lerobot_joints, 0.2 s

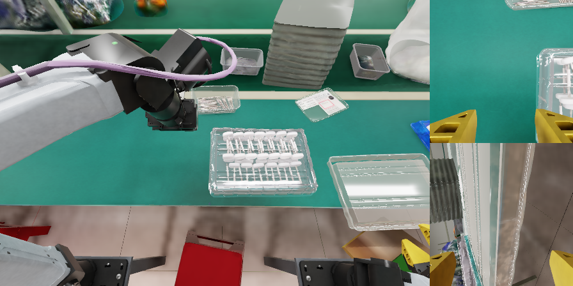R joints -106 114 45 -59 -59 -46, 89 -512 29, 91 8 -41, -40 -8 -91, 71. L joints -41 101 94 -64 -16 -38, 330 86 186, 40 1 -91, 1 -100 0, 42. Camera 59 -6 560, 49 1 -87, 1 -100 0
{"right_j1.pos": -105.7, "right_j2.pos": 114.1, "right_j3.pos": 44.7, "right_j4.pos": -59.1, "right_j5.pos": -58.6, "right_j6.pos": -45.8, "right_grip.pos": 76, "left_j1.pos": -40.7, "left_j2.pos": 101.4, "left_j3.pos": 93.8, "left_j4.pos": -64.0, "left_j5.pos": -15.6, "left_j6.pos": -38.5, "left_grip.pos": 45}

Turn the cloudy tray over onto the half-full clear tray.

{"right_j1.pos": -106.3, "right_j2.pos": 119.1, "right_j3.pos": 43.6, "right_j4.pos": -56.1, "right_j5.pos": -62.8, "right_j6.pos": -44.2, "right_grip.pos": 76, "left_j1.pos": -40.7, "left_j2.pos": 101.4, "left_j3.pos": 93.8, "left_j4.pos": -64.0, "left_j5.pos": -15.6, "left_j6.pos": -38.5, "left_grip.pos": 46}
